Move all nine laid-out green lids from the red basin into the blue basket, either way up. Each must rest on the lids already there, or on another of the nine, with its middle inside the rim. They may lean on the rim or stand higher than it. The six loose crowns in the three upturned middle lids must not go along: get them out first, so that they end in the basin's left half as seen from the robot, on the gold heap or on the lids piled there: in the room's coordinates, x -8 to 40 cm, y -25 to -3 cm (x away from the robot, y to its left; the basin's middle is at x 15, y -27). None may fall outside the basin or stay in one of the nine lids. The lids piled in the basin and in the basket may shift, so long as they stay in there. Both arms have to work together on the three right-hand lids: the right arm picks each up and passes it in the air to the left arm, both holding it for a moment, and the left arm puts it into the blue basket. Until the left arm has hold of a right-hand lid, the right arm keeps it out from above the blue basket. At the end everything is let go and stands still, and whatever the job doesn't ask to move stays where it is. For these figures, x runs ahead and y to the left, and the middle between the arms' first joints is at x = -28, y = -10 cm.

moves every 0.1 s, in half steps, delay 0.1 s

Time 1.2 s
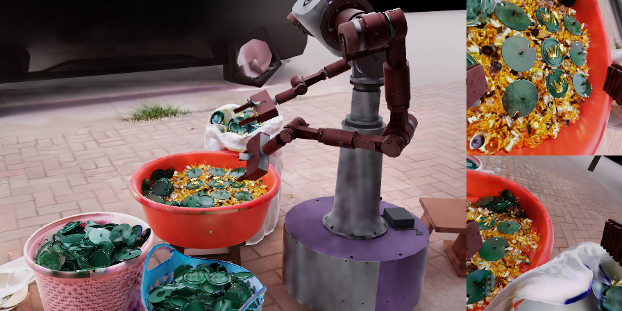C520 R502663816408539490478473594092e651592846 L505692738452565559511438578092e621634647

L542548602458544489500e349516516
L525552548451536496500e359504516
L506554502447528501500e374494517
L483546473448520507500e388486514
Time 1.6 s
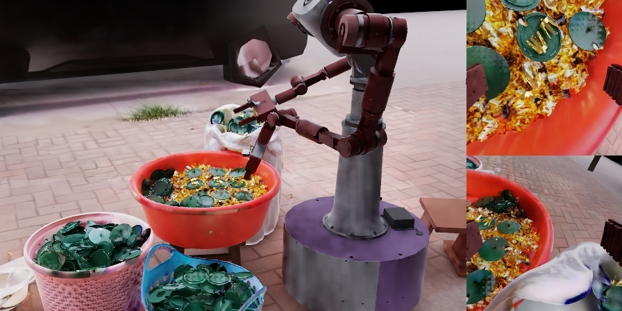C520 R502663816408539490478473594092e651592846 L515704757476588542534467588092e588637651

L470538453453514510500e405482512
L459522448460508510500e424482509
L461514454471502509500e445484507
L474506471484500505500e468490504
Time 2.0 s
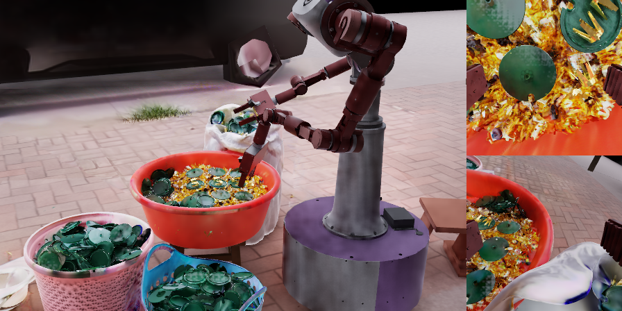C520 R502663816408539490478473594092e651592846 L510710748474595518541494591092e573635654

L488500489493500502500e487496501
L495500496
L495500496
L495500496
